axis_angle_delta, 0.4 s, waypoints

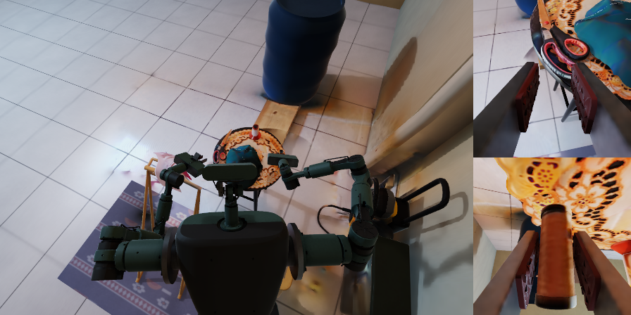R 562 -268 55, 70 -11 -71, 15 99 0, 21. L 526 163 103, 61 -50 -61, -63 -78 0, 21. Camera -110 -21 1241, 49 0 -87, -3 -100 -2

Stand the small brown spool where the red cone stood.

right position: 0.1 0.0 -0.6; rotation: -0.62 0.69 0.36 0.2; gripper: 1.0
left position: 0.0 0.0 0.0; rotation: 0.83 0.01 -0.56 0.1; gripper: 2.0
